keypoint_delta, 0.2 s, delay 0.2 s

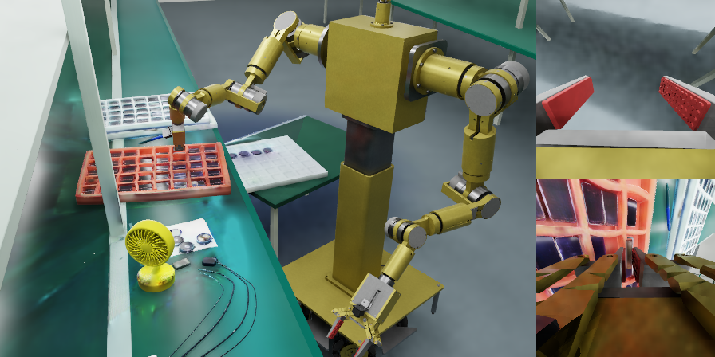R -319 791 1689, -13 76 63, -14 -64 75, 9. L 189 1016 951, -56 67 -48, -63 2 77, 83. Base. Camera 870, 0 48 88, 100 0 0

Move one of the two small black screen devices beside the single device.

R502502491498494508499499500 L500500500500500500500500500 B500500500
